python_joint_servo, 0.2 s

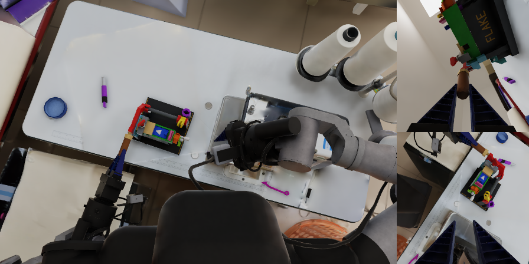R joints -53 -70 52 -133 -82 57 -128, 275 -56 240, 2 58 -81, 94 27 22, 31. L joints 10 49 -57 -85 54 -63 -130, 273 228 122, 93 -37 -4, 15 46 -87, 22. Camera 145 -1 1159, 18 0 -98, 0 -100 0
right.servo_j([-0.933, -1.229, 0.902, -2.329, -1.424, 1.000, -2.234])
right.gripper.move(0.031)
left.servo_j([0.177, 0.858, -0.997, -1.489, 0.936, -1.106, -2.263])
left.gripper.move(0.022)

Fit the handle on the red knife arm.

left.servo_j([0.176, 0.846, -0.985, -1.475, 0.920, -1.108, -2.174])
left.gripper.move(0.015)
